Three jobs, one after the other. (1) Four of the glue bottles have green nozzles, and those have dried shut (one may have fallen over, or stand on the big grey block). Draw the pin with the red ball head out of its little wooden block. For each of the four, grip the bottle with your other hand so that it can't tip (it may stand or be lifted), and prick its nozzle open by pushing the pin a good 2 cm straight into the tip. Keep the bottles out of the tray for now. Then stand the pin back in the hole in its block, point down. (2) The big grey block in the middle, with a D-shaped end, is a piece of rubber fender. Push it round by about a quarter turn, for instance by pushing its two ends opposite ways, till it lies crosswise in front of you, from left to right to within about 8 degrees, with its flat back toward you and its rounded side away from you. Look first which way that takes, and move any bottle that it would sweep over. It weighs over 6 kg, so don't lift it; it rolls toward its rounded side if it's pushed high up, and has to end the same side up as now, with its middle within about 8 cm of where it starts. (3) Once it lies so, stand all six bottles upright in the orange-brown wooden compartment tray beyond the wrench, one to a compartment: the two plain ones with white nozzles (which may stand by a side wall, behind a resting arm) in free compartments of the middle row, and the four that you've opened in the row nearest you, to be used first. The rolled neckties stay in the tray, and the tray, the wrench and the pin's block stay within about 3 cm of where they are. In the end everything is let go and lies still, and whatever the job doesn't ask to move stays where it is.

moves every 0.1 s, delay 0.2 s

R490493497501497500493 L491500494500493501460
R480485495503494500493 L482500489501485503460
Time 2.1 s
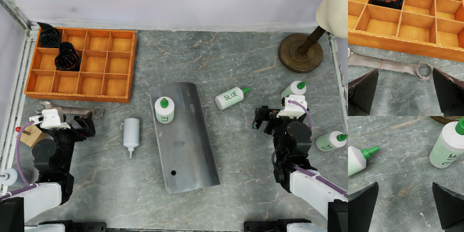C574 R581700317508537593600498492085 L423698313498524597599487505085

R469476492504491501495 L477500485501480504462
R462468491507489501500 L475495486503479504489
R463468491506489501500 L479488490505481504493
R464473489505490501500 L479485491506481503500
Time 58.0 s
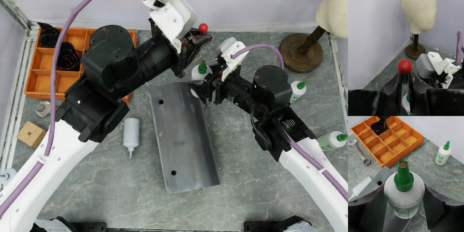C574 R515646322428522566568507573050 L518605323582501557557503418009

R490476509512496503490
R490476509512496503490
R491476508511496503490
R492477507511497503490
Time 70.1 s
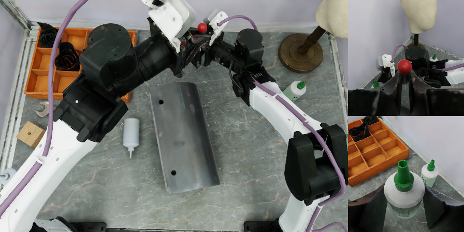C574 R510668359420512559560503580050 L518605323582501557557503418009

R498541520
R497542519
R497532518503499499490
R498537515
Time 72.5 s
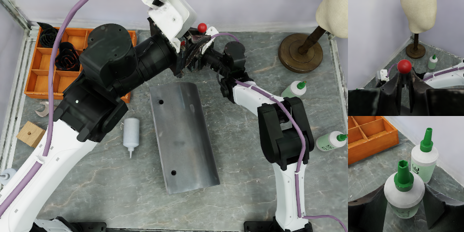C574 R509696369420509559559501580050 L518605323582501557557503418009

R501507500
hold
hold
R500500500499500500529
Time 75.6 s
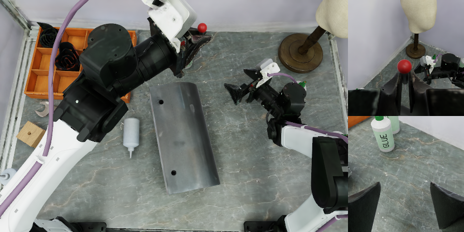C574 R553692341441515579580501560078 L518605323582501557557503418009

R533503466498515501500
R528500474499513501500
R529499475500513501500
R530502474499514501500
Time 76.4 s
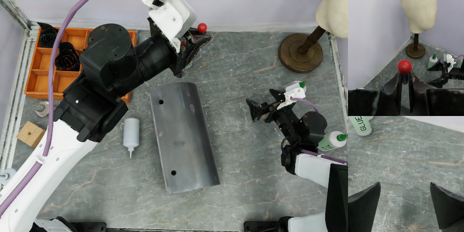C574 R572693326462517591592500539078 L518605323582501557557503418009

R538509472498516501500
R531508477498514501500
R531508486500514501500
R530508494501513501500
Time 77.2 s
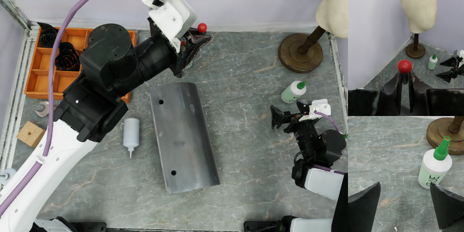C574 R593696319488518598599499513078 L518605323582501557557503418009

R513508500500506502500
R513509500500506502500
R513507501500506502500
R511503503501506502500
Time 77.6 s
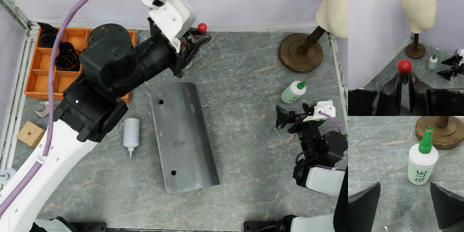C574 R597698319493518598600499507078 L518605323582501557557503418009

R511501504502505502500
R511502504501505502500
R511504503501505502500
R507503502501504502500
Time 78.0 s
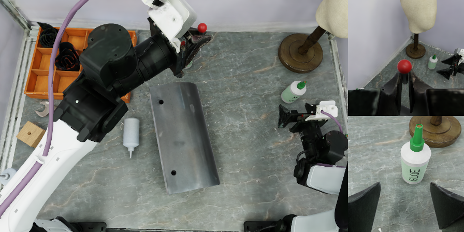C574 R600698320496518598600499505078 L518605323582501557557503418009

R504503500501503502500
R503502499500503502500
R502501499500503502500
R502502499500503502500
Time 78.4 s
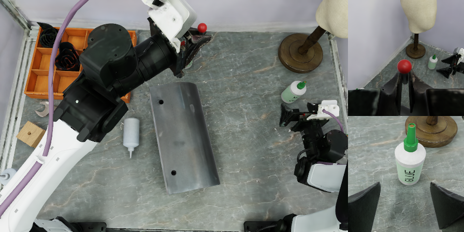C574 R601699321498517598600498503078 L518605323582501557557503418009

R502502499500502502500
hold
R500502499
R500502499
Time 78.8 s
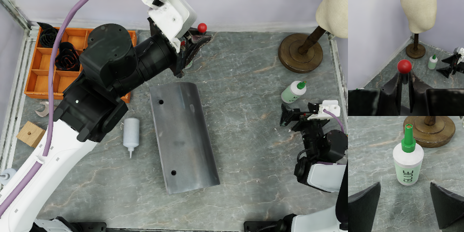C574 R602698321499517599600499501078 L518605323582501557557503418009

R500502499
R500502499
R500502499
R500502499
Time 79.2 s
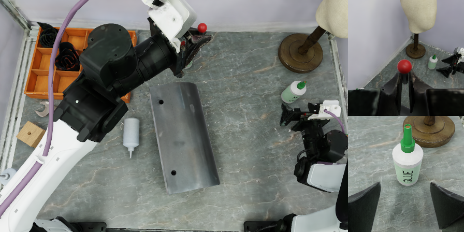C574 R602699321499517599600500501078 L518605323582501557557503418009

hold
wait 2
R501502511
R503504521
R504503523
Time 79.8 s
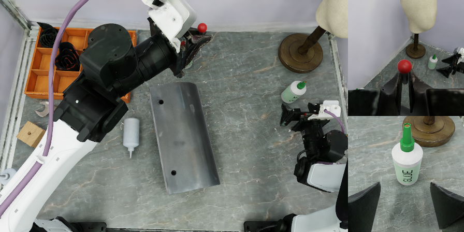C574 R602699321500517599600500500078 L518605323582501557557503418009

R503501524
R499501521
R497502522
R496504520
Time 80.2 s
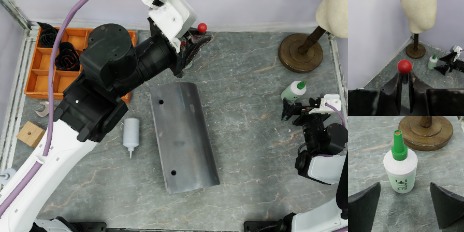C574 R605700327501516599600500499078 L518605323582501557557503418009

R497505516
R497505511
R496505510
R495504510
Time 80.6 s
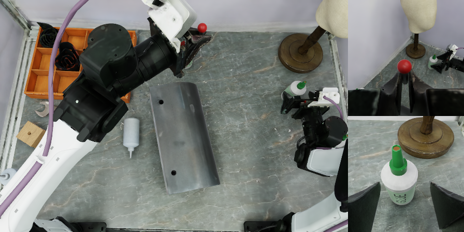C574 R605700332501515599600499499078 L518605323582501557557503418009

R495505512
R495505513
R495505511
R495504507
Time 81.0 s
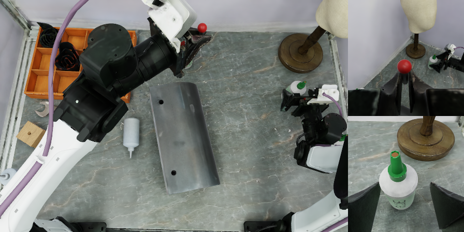C574 R605700334501515599600499499078 L518605323582501557557503418009

R495504505
R495504504
R495503504
R495503504
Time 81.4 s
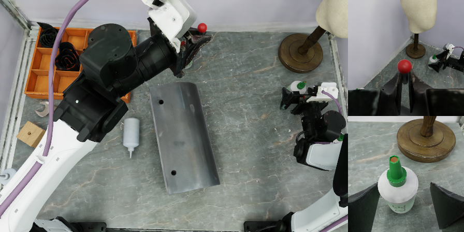C574 R605701335501515599600499499078 L518605323582501557557503418009

R496503503
R497502501
R499502500
hold
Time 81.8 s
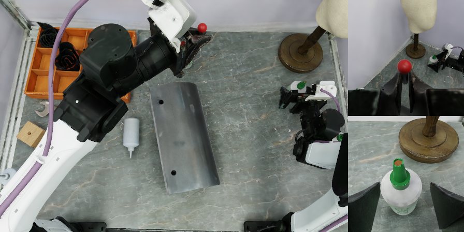C574 R604701336500517599600500500078 L518605323582501557557503418009

hold
hold
hold
R500499501501500500460
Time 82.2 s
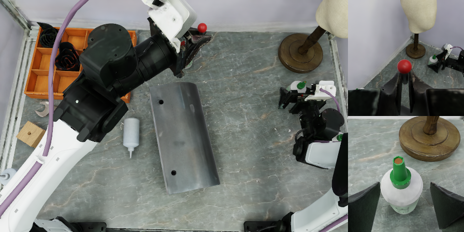C574 R604702336500518598600500500078 L518605323582501557557503418009

R500499500501500500460
R500499500501500500460
R501498500501500500460
R501498500501500500460
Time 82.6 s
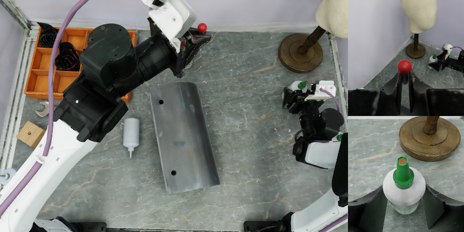C574 R604702336500518598600500500050 L518605323582501557557503418009

R500499500501500500460
R501480502503500499490
R502460504505500498490
R498440504506499498490
R494419504507498497490
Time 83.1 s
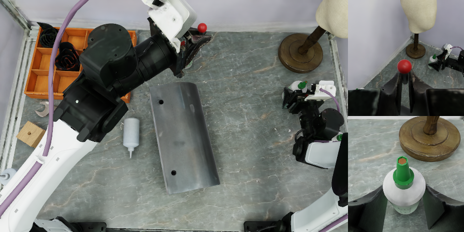C574 R604702336500519598600501500050 L518605323582501557557503418009

R495426505509498497490
R478434502507494497490
R461452496503491499490
R450467491499488500490
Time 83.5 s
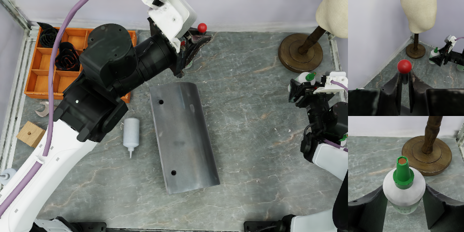C574 R603682337499512599600498501050 L518605323582501557557503418009

R448465491502487499490
R454466490503488499490
R471476492503492499490
R470478492503492499490
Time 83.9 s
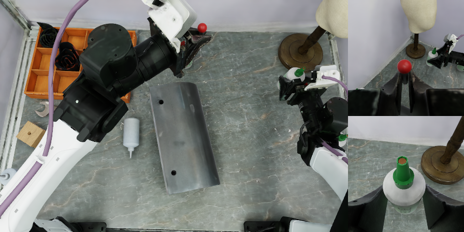C574 R589677336488514598599499512050 L518605323582501557557503418009

R467476491503491499490
R458471490504489499490
R467470492505491499490
R468467493506491499490
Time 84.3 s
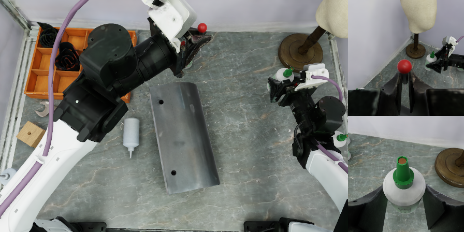C574 R577675333478517596597500522050 L518605323582501557557503418009

R468467493506491500490
R460463493506488500490
R468461495507490500490
R469456496508490500490
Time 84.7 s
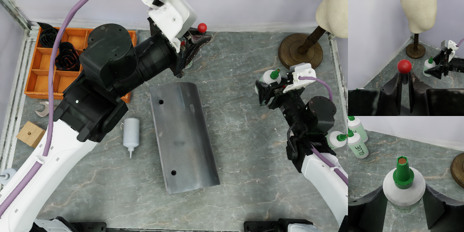C574 R568673331470519594595500530050 L518605323582501557557503418009

R469456495508489500490
R460455493507487500490
R454453491507485500490
R454453489507484500490
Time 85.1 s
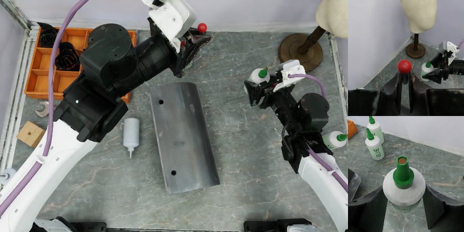C574 R556667330460518590591501541050 L518605323582501557557503418009

R455454488506484500490
R456456487506484500490
R456457486506484500490
R455457485506484500490
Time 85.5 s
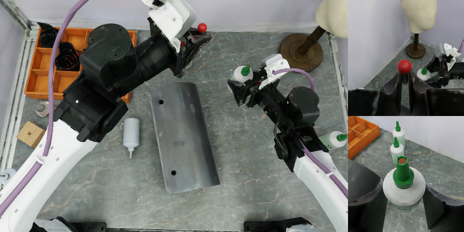C574 R542660328447518583584501554050 L518605323582501557557503418009

R455460485506484500490
R457462486505484500490
R462468488505486499490
R472476492504489499490
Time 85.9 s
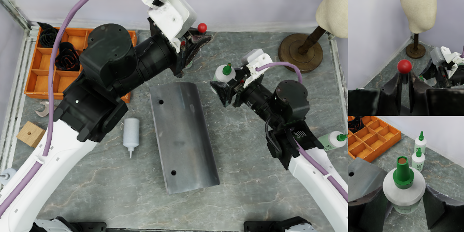C574 R530653325437517575577502564050 L518605323582501557557503418009

R477481495503491498490
R481483498502493498490
R482480499503493498490
R483479499504494499490
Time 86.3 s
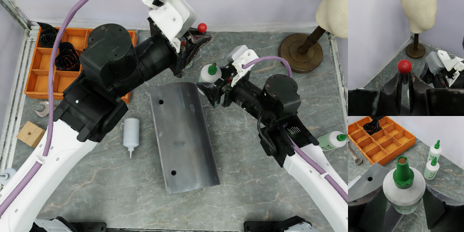C574 R520650323429519568570503572050 L518605323582501557557503418009

R486480498505494499490
R490481498505495500490
R490480501504496499490
R489476504504497499490
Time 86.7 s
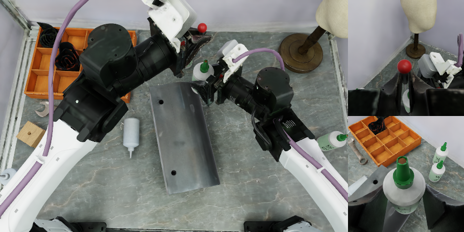C574 R516648323427521565567504574050 L518605323582501557557503418009

R490476503505497500490
R493479501506498500490
R498484499506499500490
R499485499506499500490
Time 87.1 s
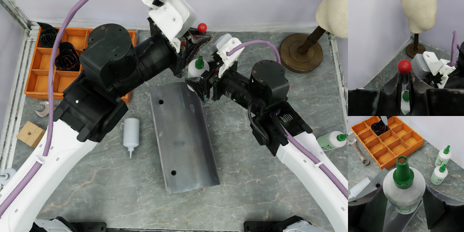C574 R514646324426522564566504575050 L518605323582501557557503418009

R499484499506499500490
R499484499506499500490
R499484499506499500490
R500485500505499500490
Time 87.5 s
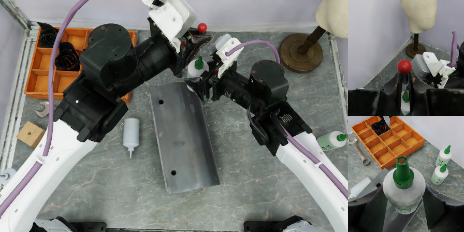C574 R513646324426522563566504575050 L518605323582501557557503418009

R500486500504499501490
R501489499503500501490
R501493499
R501495498
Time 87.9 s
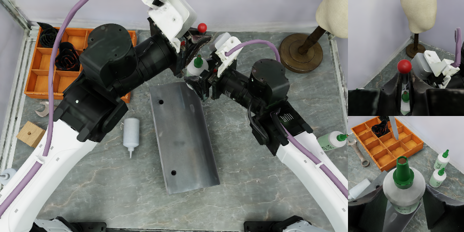C574 R513644324426520564565501576050 L518605323582501557557503418009

R501496498
R501497499
hold
hold
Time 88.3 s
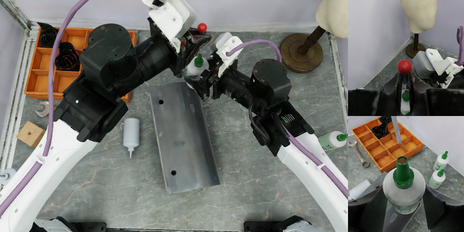C574 R513643324425519564565501576050 L518605323582501557557503418009

R500502501
R500502501
R500502501
R500502500
R500502501
R500502500
R500502500
R500502500
R500502500
R500502500 L501502499
R500503500 L502504498
R500503500 L502503498
R500503500 L502502498
R500503500 L502498497
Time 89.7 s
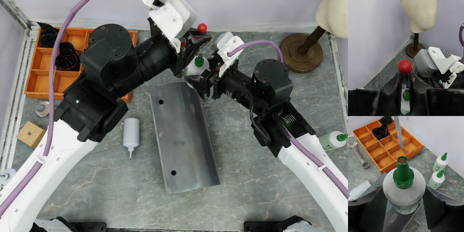C574 R513642324425518564565500576050 L518606323582502557557503418009

R500504500 L502497497
R500503500 L502497497
R500503500 L502498497
R500503500 L501498497
R500502500 L501498497
L500497498
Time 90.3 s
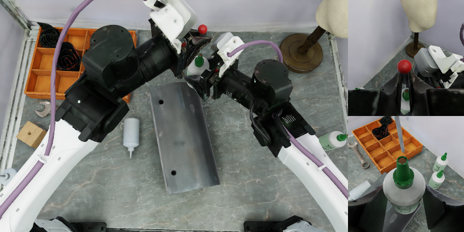C574 R513642324425518564565500576050 L518607323582502557557503418009

L499497498
L499497499
L499497499
L499497499
L499497499
L499497499
L499497499
L499498499
L499498499
hold
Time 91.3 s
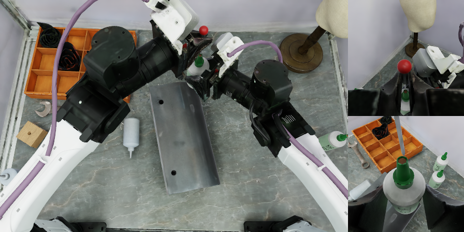C574 R513642324425519564565500576050 L518607322582502557557503418009

hold
hold
L500503501499500501492
L501505501
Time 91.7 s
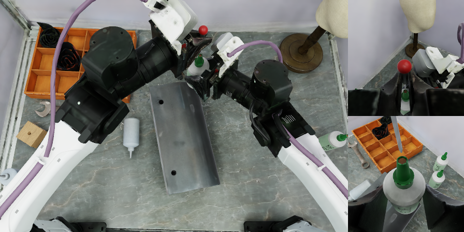C574 R513642324425519564565500576050 L518606322582501557557503418009

L501507501498500501492
L501510501497500502492
L501513501497500502492
L501516502496500503492
L501520502496500503492
L501521502495500503492
L501520502496500503492
L501517502496500503492
L501518502496500503492
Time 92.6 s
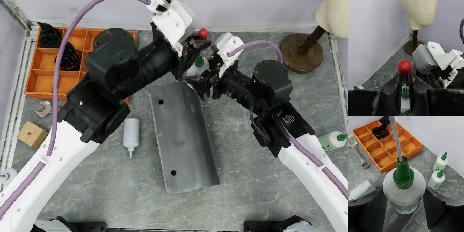C574 R513643324425519564565501576050 L518609322582504557557503418009

L501520502496500503492
L501522502495500504492
L501525502494499504492
R500497501 L501524502494500504492
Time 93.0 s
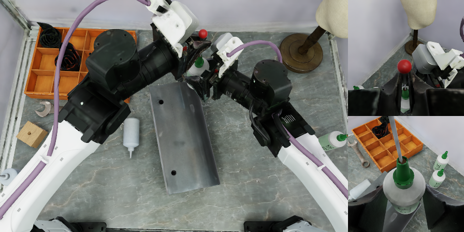C574 R513643324426520564565501576050 L518609322582503557557503418009

R500497501 L501524502494500504492
R500497501 L501524502494500505492
R500496500 L501523502494500505492
R500497500 L501523502494500504492
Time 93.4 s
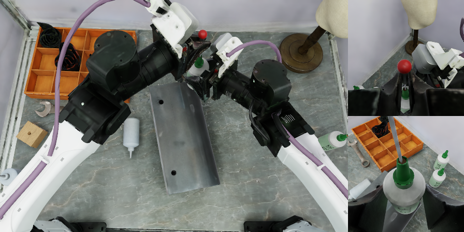C574 R513643324426520564565501576050 L518610322582503557557503418009

R500496500 L501523502494500504492
R500496500 L501522502494500504492
R500497500 L501517501495500504492
R500496501 L501515501496500503492
R500496501 L501515501496500503492
R500496501 L501514501496500503492
